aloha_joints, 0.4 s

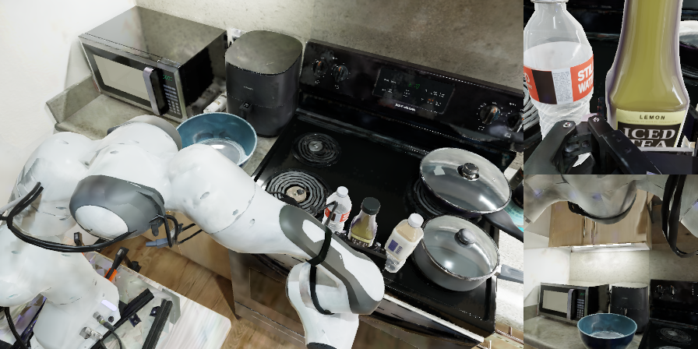R joints -63 37 -11 -105 100 106 39, 409 -595 97, 98 -1 -22, 0 -100 4, 64. Camera -129 -550 853, 60 27 -75, 42 -91 1
[-1.107, 0.646, -0.196, -1.828, 1.752, 1.847, 0.687, 0.73]

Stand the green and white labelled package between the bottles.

[-1.106, 0.700, -0.191, -1.787, 1.771, 1.860, 0.719, 0.28]
